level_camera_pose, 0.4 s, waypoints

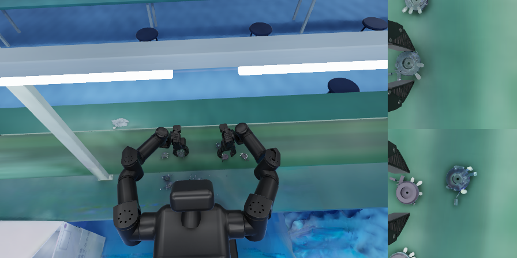R 179 1297 672, 0 100 0, 99 0 15, 65. L -123 1299 688, 0 100 1, 100 0 4, 49. Camera 1324, -2 82 57, 100 3 0
R545824418500600500599500515065 L469825422500600501600500504049

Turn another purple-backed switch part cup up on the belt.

R545827418500600500599500514066 L470828421500600500600500504028
